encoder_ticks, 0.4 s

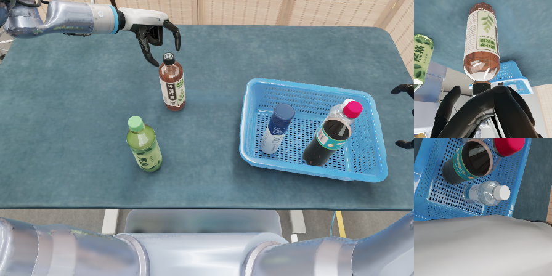R joints 2 -60 1 -97 -94 92 -10, 317 -399 216, 47 32 -83, 83 18 53, 96, tips -16 77 132, -24 158 132, -27 83 82, -42 84 70, -57 82 62. L joints -75 -71 6 -58 112 39 -75, 506 110 190, -42 -56 -71, 79 -61 0, 68, tips 19 86 127, 34 143 135, 32 80 79, 45 82 66, 61 82 59. Camera -12 -8 666, 51 1 -86, 4 -100 1
2070,1366,2062,947,984,3089,1936,96,-16,77,132,-24,158,132,-27,83,82,-42,84,70,-57,82,62,1198,1243,2115,1391,3318,2488,1189,68,19,86,127,34,143,135,32,80,79,45,82,66,61,82,59

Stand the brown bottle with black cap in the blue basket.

2070,1366,2062,947,984,3089,1936,96,-16,77,132,-24,158,132,-27,83,82,-42,84,70,-57,82,62,1202,1234,2102,1372,3304,2470,1214,22,15,98,114,34,125,133,32,80,79,45,82,66,61,82,59
